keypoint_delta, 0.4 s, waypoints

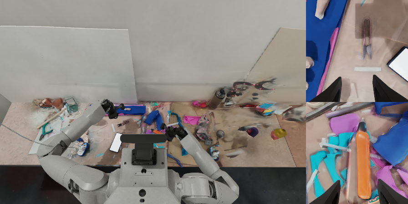R 100 1357 535, -51 82 27, 49 2 87, 49. L -294 1291 666, 15 98 10, 37 3 -93, 42. Camera 1436, 0 85 52, 100 -1 0

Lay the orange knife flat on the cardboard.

R503497506501501498506500505 L464500454510499505491500506
